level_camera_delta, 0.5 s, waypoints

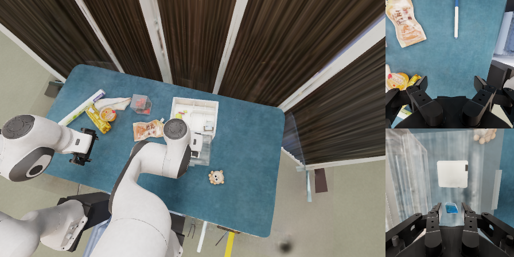R -51 790 138, 0 100 -1, -13 -1 -99, 36. L -437 724 125, 0 100 0, -15 0 -99, 85. Camera 956, 0 96 29, 100 0 0

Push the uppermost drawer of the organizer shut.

R499485497500500500501 L500500500500500500501
